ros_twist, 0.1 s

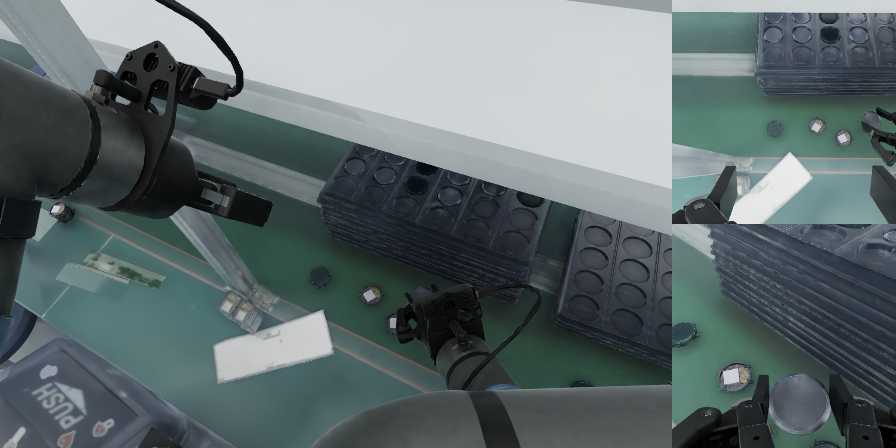R 484 -43 123, 58 56 -59, 70 -72 0, 43. L 373 147 456, 45 1 -89, 2 -100 0, 88. Camera 207 -141 833, 41 36 -84, 47 -87 -15

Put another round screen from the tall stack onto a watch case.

right_twist: {linear: {x: -0.098, y: 0.015, z: -0.148}, angular: {x: -0.09, y: 0.06, z: 0.31}}
right_gripper: {position: 0.003}
left_twist: {linear: {x: 0.000, y: 0.000, z: 0.000}, angular: {x: 0.00, y: 0.00, z: 0.00}}
left_gripper: {position: 0.088}
